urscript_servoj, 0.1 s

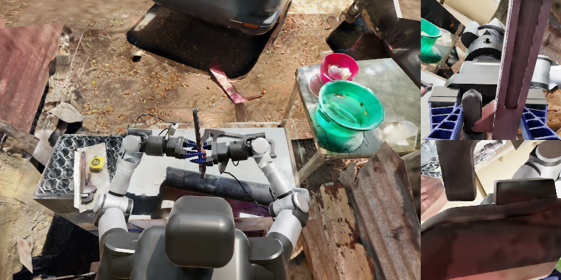R joints -49 -39 26 -79 -129 68 41, 402 38 304, -11 98 -18, -88 -2 47, 79. L joints -43 34 -8 -81 121 75 129, 417 2 334, 0 -100 0, -85 0 53, 56. Camera 23 -49 1208, 45 1 -89, 3 -100 0
servoj([-0.8616, -0.6765, 0.4573, -1.3807, -2.2438, 1.1856, 0.7232]) # right
rq_move(61) # right
servoj([-0.7470, 0.5975, -0.1474, -1.4158, 2.1118, 1.3039, 2.2489]) # left
rq_move(117) # left

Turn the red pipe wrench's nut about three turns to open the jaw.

servoj([-0.8462, -0.6824, 0.4647, -1.4508, -2.2338, 1.1470, 0.7603]) # right
rq_move(62) # right
rq_move(157) # left
